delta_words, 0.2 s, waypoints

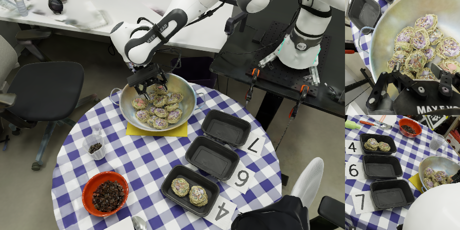R -67 875 768, 41 89 -19, -90 36 -23, 81. Camera 958, 0 80 60, 100 0 0

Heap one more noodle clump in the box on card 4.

R right 3 down 25 near 3 tipaway 1 cw 2 tipleft 1 open 1
